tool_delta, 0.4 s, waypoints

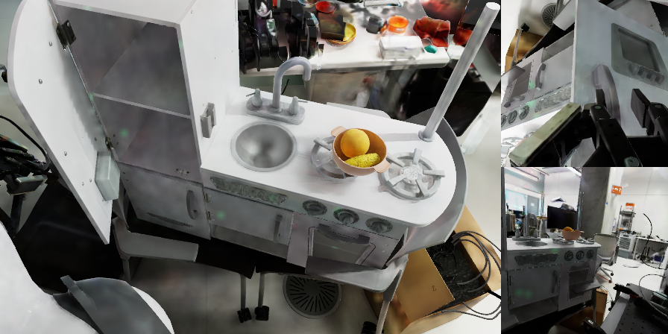R -381 620 454, 46 82 33, -59 1 81, 32. Camera 1047, 0 80 60, 100 0 0

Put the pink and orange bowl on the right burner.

R516492475496500495499
